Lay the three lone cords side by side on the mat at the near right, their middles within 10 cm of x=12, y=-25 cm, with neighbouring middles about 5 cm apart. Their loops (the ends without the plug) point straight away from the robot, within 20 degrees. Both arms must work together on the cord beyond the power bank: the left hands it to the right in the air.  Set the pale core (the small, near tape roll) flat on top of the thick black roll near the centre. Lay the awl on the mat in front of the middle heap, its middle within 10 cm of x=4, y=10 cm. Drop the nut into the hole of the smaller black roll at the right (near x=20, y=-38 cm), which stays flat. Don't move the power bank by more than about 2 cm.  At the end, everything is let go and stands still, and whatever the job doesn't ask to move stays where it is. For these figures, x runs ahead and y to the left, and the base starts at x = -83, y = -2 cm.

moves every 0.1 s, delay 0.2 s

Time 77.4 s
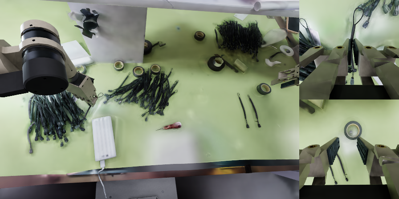C565 R644617326506598520595500470033e634494264 L457630303500600499593500464005e403548271 E492565

L518478497501491500500
L511487498501495500500
L503497499
hold
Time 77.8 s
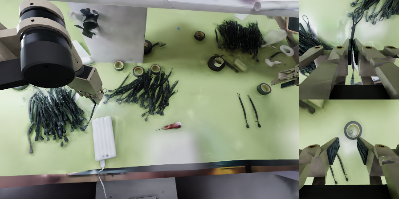C565 R645617326506598520595500470033e634494264 L464621302500600500597500476005e409542271 E492565

hold
L501500500500499500500e501500500
L503500499499495500500e503499500
L505500498499490500500e505497499
L507499498500485500500e507495499
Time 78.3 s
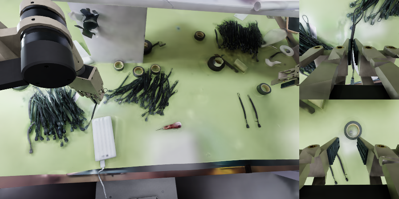C565 R644617326506598520595500470033e634494264 L465620301500600500598500478005e410541270 E492565

L508498498500482500500e509494499
L510499498500479501500e511493498
L511499498500477501500e514492497
L512498498500476500500e513492497
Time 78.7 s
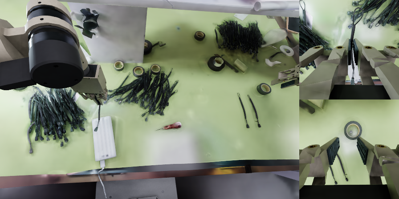C565 R644617326506598520595500470033e634494264 L469620300500600499600500508005e414539270 E492565

L512498498500475500500e513493497
L512498498500475501500e514493496
L511498499501476501500e513493496
L510498499501478500500e510494497
